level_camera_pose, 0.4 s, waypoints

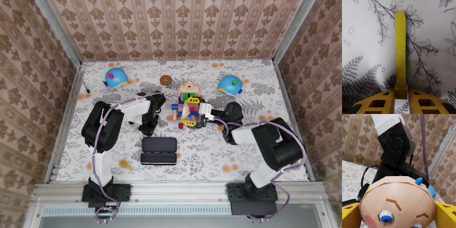R 40 748 433, -98 -7 18, 19 -37 91, 70. L -129 945 437, -7 100 -7, 30 9 95, 11. Camera 958, -2 87 49, 100 3 0
R510687358402493518519463591070 L468736359493600493530509595011

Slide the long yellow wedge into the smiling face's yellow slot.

R510687358402493518519463591029 L468724359501600496532503595000
